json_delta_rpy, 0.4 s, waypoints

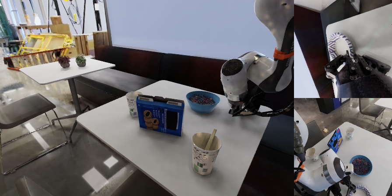R 378 -360 25, -12 -62 -78, 14 76 -63, 20. Camera 325 495 456, 53 -73 -43, -81 -58 -2

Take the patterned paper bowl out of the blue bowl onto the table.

{"arm": {"position": {"x": 5.2, "y": 26.0, "z": 37.2}, "rotation": {"roll": 0.1, "pitch": 0.1, "yaw": 0.0}, "grip": 0.26}}
